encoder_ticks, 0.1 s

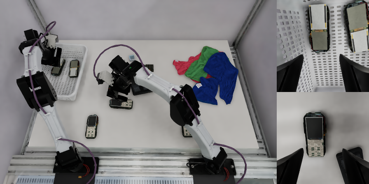R joints 49 137 127 -57 -14 -33, 333 117 83, 7 46 -89, 100 -9 3, 74. L joints 22 135 126 -52 11 31, 514 501 96, 51 0 -86, -17 -98 -10, 69. Camera -171 11 964, 50 2 -86, 1 -100 -1
2603,3604,3496,1402,1890,1673,74,2299,3588,3479,1454,2173,2399,69

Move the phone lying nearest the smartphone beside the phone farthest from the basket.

2609,3617,3490,1398,1872,1675,74,2300,3591,3455,1509,2153,2392,68
